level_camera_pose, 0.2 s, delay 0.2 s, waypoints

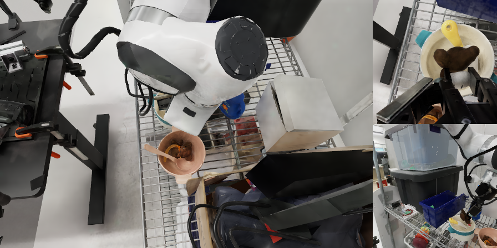R -17 502 315, -23 90 37, 93 8 37, 28. Camera 611, 0 89 45, 100 0 0
R496626329477590537593508537028

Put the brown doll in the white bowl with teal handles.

R497625329478590539593507536000
